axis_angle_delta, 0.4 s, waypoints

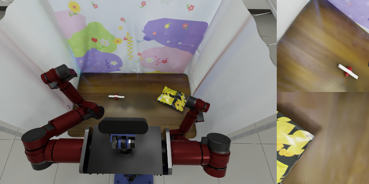R 314 -437 157, 24 -5 -97, -96 -12 -23, 78. L 459 410 364, 52 3 -85, 51 -81 29, 78. Camera -89 -49 1257, 46 1 -89, 2 -100 0

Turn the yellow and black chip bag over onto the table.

right position: 11.3 2.3 1.9; rotation: -0.51 -0.24 0.83 23.2
